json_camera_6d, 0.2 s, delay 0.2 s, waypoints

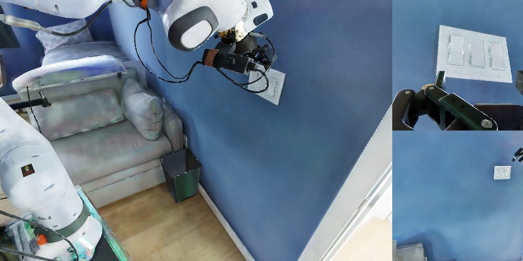R 190 -205 621, 54 29 79, -69 -39 61, 88. Camera 658, -2 -83 -56
{"arm": {"position": [0.190, -0.205, 0.621], "rotation": [-0.485, 0.875, 0.014, -0.688, -0.391, 0.611], "gripper": 0.088}}

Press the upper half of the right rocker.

{"arm": {"position": [0.193, -0.204, 0.618], "rotation": [-0.511, 0.860, -0.001, -0.679, -0.403, 0.614], "gripper": 0.088}}
